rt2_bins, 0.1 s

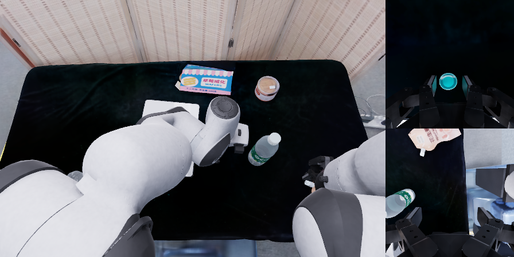R 327 -254 302, -3 0 -100, -100 2 3, 85. L 513 -56 22, -2 0 -100, -100 3 2, 41. Camera 240 -6 857, 39 4 -92, 8 -100 -1

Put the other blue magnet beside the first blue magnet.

0 128 128 128 128 128 128 0 128 128 128 128 128 128 131
